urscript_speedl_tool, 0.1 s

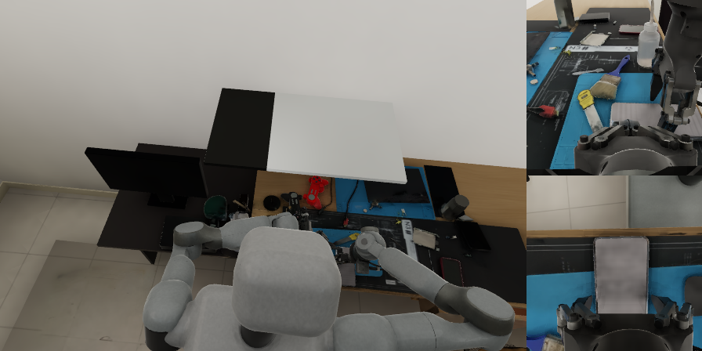R 380 1289 419, 1 99 11, -100 0 10, 86. L 339 1253 474, 82 57 -6, -6 -3 -100, 0. Camera 1311, 2 83 55, 100 -3 0

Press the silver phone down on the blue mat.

speedl(in_tool([0.000, 0.000, 0.000, 0.00, 0.00, 0.00]), a=5) # right
rq_move(10) # right
speedl(in_tool([-0.013, -0.004, 0.001, -0.03, -0.06, 0.05]), a=5) # left
rq_move(255) # left
